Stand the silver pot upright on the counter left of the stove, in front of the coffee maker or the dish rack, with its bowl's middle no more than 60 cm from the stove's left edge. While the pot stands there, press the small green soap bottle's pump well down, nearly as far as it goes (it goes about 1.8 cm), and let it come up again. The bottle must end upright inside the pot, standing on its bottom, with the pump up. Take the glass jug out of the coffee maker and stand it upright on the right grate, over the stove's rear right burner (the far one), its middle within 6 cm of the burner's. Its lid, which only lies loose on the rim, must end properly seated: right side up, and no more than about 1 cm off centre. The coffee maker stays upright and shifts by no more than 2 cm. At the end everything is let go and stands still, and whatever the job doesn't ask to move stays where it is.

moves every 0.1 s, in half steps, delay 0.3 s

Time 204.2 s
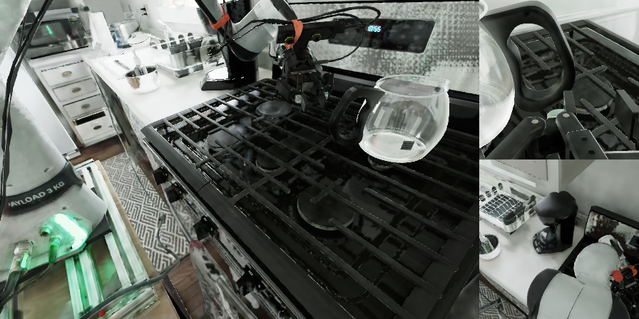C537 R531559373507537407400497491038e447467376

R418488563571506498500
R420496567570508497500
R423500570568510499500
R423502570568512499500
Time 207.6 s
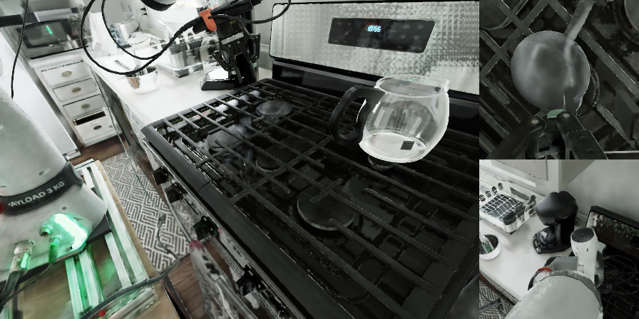C537 R496559419532594490407533514038e414434348

R506552529490526440500
R518558529492524447500
R540556523496516462500
R560554517499512474500
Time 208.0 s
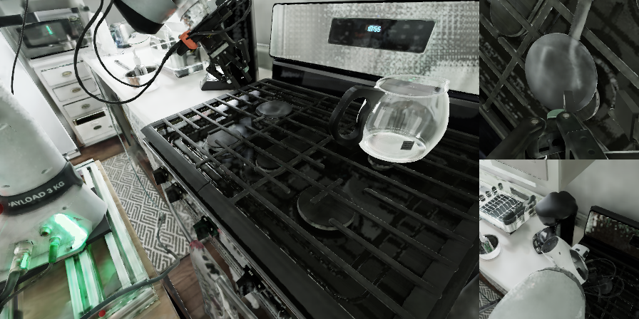C537 R494564420555582481421558521038e415435353

R566548512500508483500
R567542508501506488500
R553526510500504490500
R540516513502502491500
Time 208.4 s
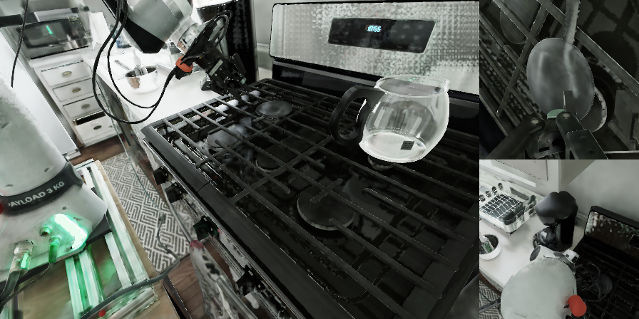C537 R496572420563574475430568524038e420439360

R530506517502502491500
R524502518503502492500
R522502517503502492500
R521502516503502492500
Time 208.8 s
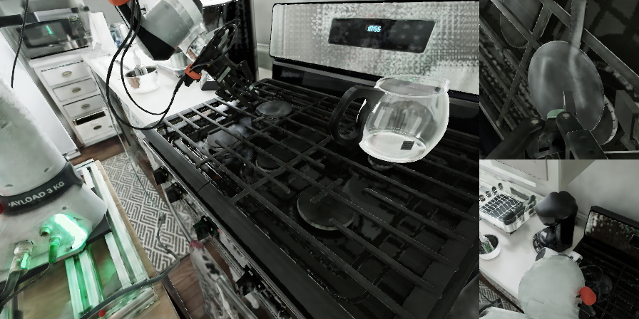C537 R500575419563573474431568524038e424441362

R519504512500502493500
R514506508
R508504506
R502502504
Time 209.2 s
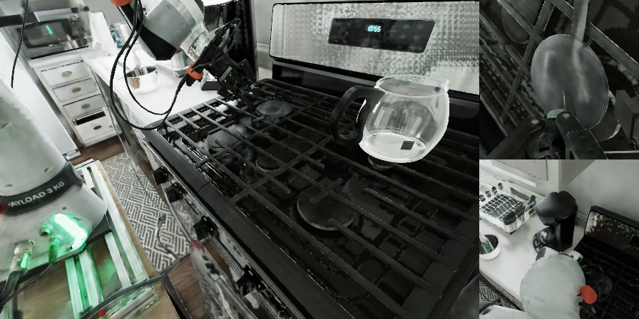C537 R502575420565572475433570525038e425442363

hold
R497496500
R497494498
R498496496
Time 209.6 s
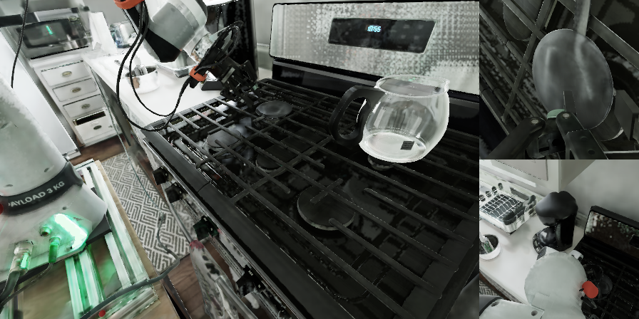C537 R503576421565571474434570525038e426443365

R498496496
R498496496
R498496496
R498496496
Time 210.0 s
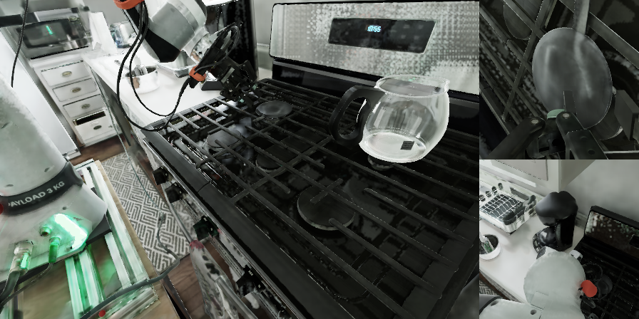C537 R503576421566571474434571525038e426443365

R505504494
R512510491
R517518490
R520528490
R520534493
R520540497502498501500
R512530504499498494495
R504520511498498489495
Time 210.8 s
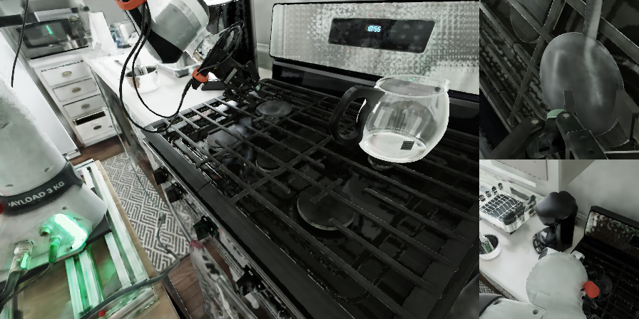C537 R506577419567569473435572525038e427444365

R499510512495500484494
R496502512493500480500
R496498512493500480495
R497498510493500480500
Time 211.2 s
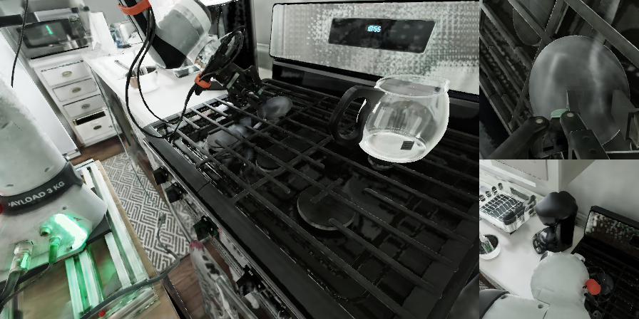C537 R507578418571565472439576523033e428445367

R501498508493500480495
R502498507491500478500
R504498505491500478494
R502498507491500478500
